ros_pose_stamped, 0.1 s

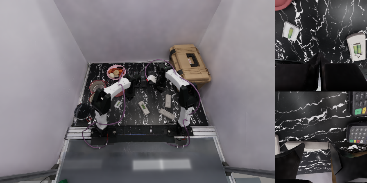R 351 -175 92, 3 19 -98, 98 -22 -1, 61. L 252 100 92, 9 11 -99, 1 -99 -11, 0. Camera -179 32 952, 50 0 -86, -1 -100 0
right_pose: {position: {x: 0.3510, y: -0.1751, z: 0.0920}, orientation: {x: -0.777, y: -0.622, z: -0.073, w: 0.063}}
right_gripper: {position: 0.0610}
left_pose: {position: {x: 0.2523, y: 0.1001, z: 0.0922}, orientation: {x: -0.998, y: -0.003, z: -0.043, w: 0.053}}
left_gripper: {position: 0.0000}

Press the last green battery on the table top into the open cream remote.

right_pose: {position: {x: 0.3194, y: -0.1494, z: 0.0983}, orientation: {x: -0.737, y: -0.670, z: -0.059, w: 0.064}}
right_gripper: {position: 0.0555}
left_pose: {position: {x: 0.2569, y: 0.1321, z: 0.1050}, orientation: {x: -0.996, y: 0.082, z: -0.025, w: 0.032}}
